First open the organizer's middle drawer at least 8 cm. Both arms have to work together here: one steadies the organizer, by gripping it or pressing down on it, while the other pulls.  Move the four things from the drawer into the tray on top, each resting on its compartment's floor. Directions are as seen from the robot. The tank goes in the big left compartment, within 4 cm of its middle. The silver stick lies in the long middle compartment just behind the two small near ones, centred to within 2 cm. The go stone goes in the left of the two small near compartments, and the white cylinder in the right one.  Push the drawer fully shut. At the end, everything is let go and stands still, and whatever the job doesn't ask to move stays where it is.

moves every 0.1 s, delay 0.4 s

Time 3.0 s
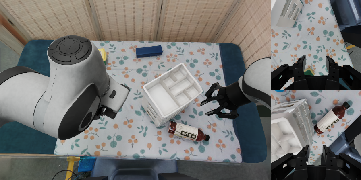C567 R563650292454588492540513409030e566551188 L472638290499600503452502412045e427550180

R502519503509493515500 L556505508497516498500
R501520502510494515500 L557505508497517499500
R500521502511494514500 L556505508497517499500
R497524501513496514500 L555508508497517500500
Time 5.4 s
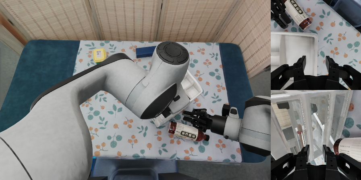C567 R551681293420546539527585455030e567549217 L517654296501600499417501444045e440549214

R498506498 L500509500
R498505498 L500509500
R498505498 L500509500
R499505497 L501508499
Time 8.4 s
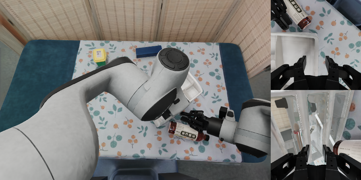C567 R549683293421544543526587458030e565550221 L518658296500600500417500445036e441550216

R496506504 L498504498500501499493
R496505503 L498507498500501499493
R496505502 L497510497
R496504502 L497513497
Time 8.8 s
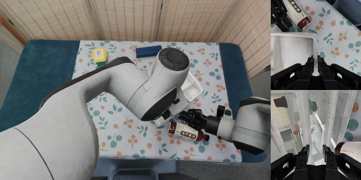C567 R548683295421544542526587458030e564550223 L518658296499600500417500445008e441550216

R496504502 L496515496
R496504502 L496518496
R497504501 L496520496
R499503500 L496520496
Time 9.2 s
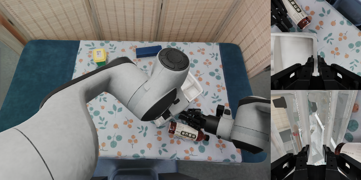C567 R548684295421544542526587458030e563550225 L518658296500600500417500445008e441550216

R500502500 L496520496
L496520496
L496520496
L496520496
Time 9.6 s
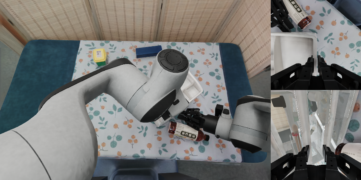C567 R547685295421545541527587458030e563550226 L518658296500600501417501445008e441550215

L496520496
L496520496
L496520496
R499502501 L496520496
R499505502 L496520496
R499508501 L496520496
R499511500 L496520496
R499514500 L496520495
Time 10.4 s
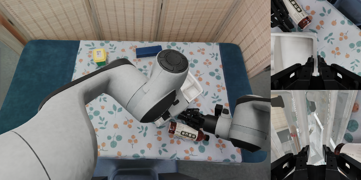C567 R547685295421545541527586458030e562550227 L518658296500600501417501445008e441550215

R500516499 L496520495
R501515496496500498500 L496520495
R503515494494499496500 L496519495
R506514490491499494500 L496519495497500501493
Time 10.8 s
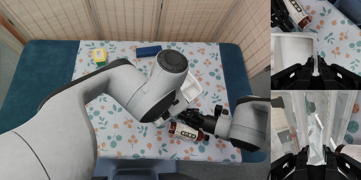C567 R547686296421544543526587459030e561551229 L517658296500600502417501445008e441550215

R508513486488498493500 L496519495497500501493
R511512482485497492500 L496519495497500501493
R513512477483497490500 L496519495497500501493
R518511470482498489500 L496519495497500501493
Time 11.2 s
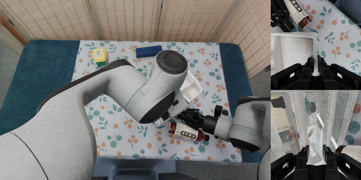C567 R546686296420542544525588460030e560551231 L517658296501600502417502445008e441550215

R521509464481499488500 L496519495497500501493
R525507457481499488500 L496519495497500501493
R525502454482500490500 L496519495497500501493
R517497466489502494500 L496519495497500501493
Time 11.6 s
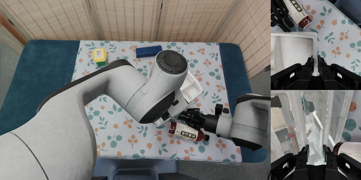C567 R548686294420547537529584454030e562551227 L517658296501600502417502445008e441550215

R514494472493503496500 L496519495497500501493
R511493475496502497500 L496519495497500501493
R510493477496501497500 L496519495497500501493
R509493480498502498500 L496519495497500501493
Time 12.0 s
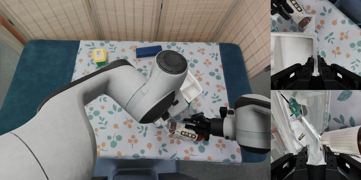C567 R555689284425562523540570440030e567549216 L517658296501600502417502445008e441550215

R507493483 L496519495497500501493
R505493486 L496519495497500501493
R504493488 L496519495497500501493
R502493490 L496519495497500501493
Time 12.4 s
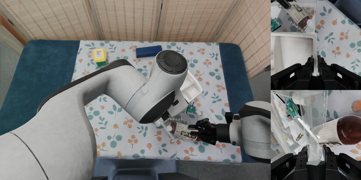C567 R560688277427566518542564436030e570549207 L517658296501600502417502445008e441550215

R502493490 L496519495497500501493
R502492490 L496519495497500501493
R502493489 L496519495497500501493
R502494490e497502475 L496519495497500501493
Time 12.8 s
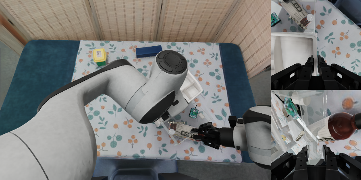C567 R562688273428566518542564435030e570549203 L517658296501600502417502445008e441550215

R502495491e497502478 L496519495497500501493
R502496492 L496519495497500501493
R501497493 L496519495497500501493
R501497493 L496519495497500501493
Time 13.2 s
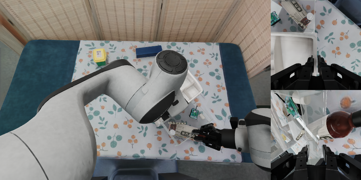C567 R563688272427566519542564436030e570550201 L517658296501600502417502445008e441550215

R501497493 L496519495497500501493
R501497493 L496519495497500501493
R501497494 L496519495497500501492
R502497494 L496519495497500501492
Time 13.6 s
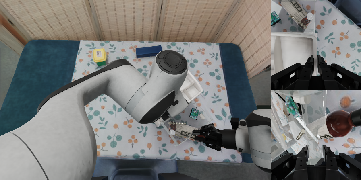C567 R563687272427566519541564436030e570549200 L517658296501600502417502445008e441550215

R501498495 L496519495497500501492
R501498495 L496519495497500501492
R501498495 L496519495497500501492
R501498495 L496519495497500501492
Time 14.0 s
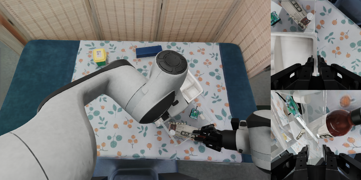C567 R563687271427566520541565436030e569550199 L518658297501600502416502445008e441550215

R502490495 L498510497497500501492
R503482495 L500500500497500501492
R505473496 L500500500497499501492
R506466499 L500500500497499501492
R515463498503506500500 L500500500497499501537
R523462496503510501500 L500500500497499501537
R526466495503512501500 L500500500497499501537
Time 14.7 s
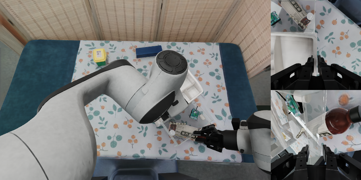C567 R563685270428567518542563435030e569550196 L518658296501600502416502446008e441550215

R532474492503515501500 L502497501498499501526
R536481489502518500500 L504494503499499500514
R535487488501517500500 L505493503
R537490486501518501500 L506493503
